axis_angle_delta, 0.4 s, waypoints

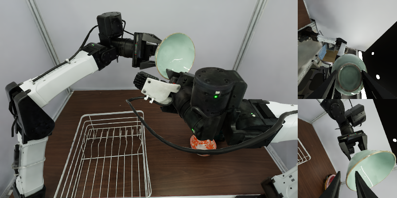R 186 -41 439, 95 30 -1, 14 -41 90, 31. L 265 -38 473, -45 -90 1, 27 -12 96, 54. Camera -170 11 657, 77 0 -63, -1 -100 -1

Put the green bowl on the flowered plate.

right position: 0.0 0.0 0.0; rotation: 0.99 -0.08 -0.13 0.1; gripper: 0.0
left position: 0.0 0.0 0.0; rotation: 0.65 0.76 0.00 0.1; gripper: 1.3
